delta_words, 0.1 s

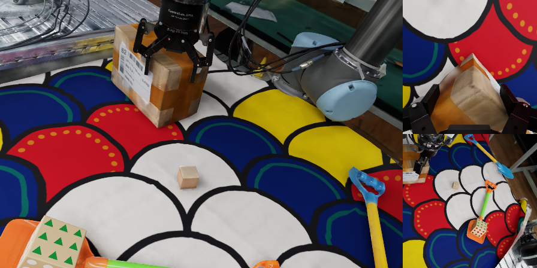R 8 345 602, 0 100 -1, -100 0 -1, 88. Camera 455, 13 61 78, 98 -21 0

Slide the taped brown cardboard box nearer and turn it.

R right 13 away 23 ccw 6 close 1
